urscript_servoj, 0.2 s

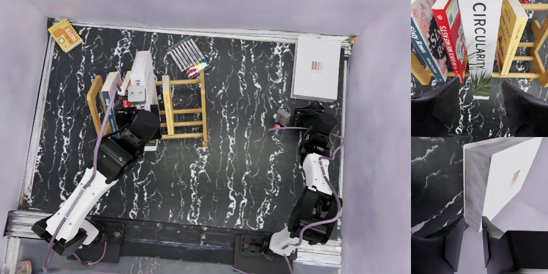R joints -15 114 62 11 -16 -103, 503 -424 54, 78 8 -62, 62 6 78, 24. L joints -34 100 111 -67 -27 -33, 365 128 272, 67 10 -74, 13 -99 -1, 61. Camera 212 -69 1231, 13 1 -99, 8 -100 0
servoj([-0.2618, 1.9864, 1.0815, 0.1988, -0.2877, -1.7898]) # right
rq_move(189) # right
servoj([-0.5972, 1.7422, 1.9330, -1.1628, -0.4713, -0.5752]) # left
rq_move(89) # left

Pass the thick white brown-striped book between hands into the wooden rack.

servoj([-0.2651, 2.0134, 1.0479, 0.2611, -0.2885, -1.7904]) # right
rq_move(199) # right
rq_move(88) # left
